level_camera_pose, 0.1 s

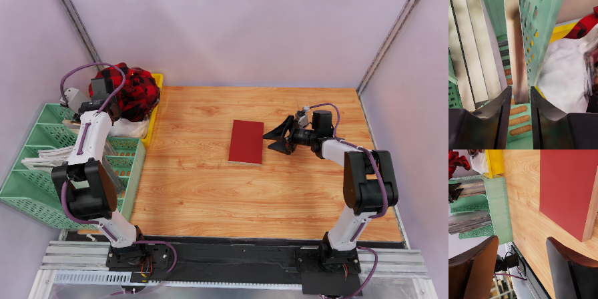R 157 817 551, -82 38 44, 37 92 -9, 55. L -452 742 560, -75 59 30, 31 -9 95, 17. Camera 939, -1 85 53, 100 1 0
R539704388418538544537592491055 L387685390425559530531491595017

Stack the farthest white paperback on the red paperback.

R527697393423538551547588505056 L396678390421558518521498598000
